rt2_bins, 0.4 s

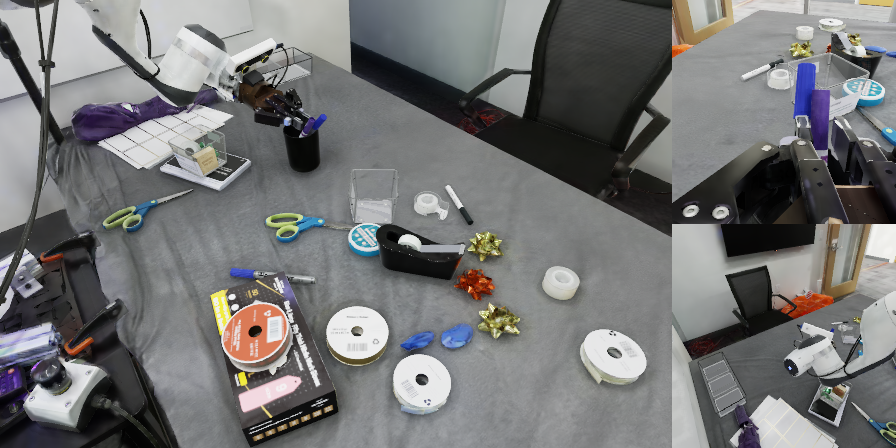R 693 76 134, 31 -91 -27, -95 -32 -2, 22. Camera 264 -724 629, 40 63 -67, 82 -57 -6

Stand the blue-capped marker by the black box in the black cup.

0 124 135 133 128 129 128 165
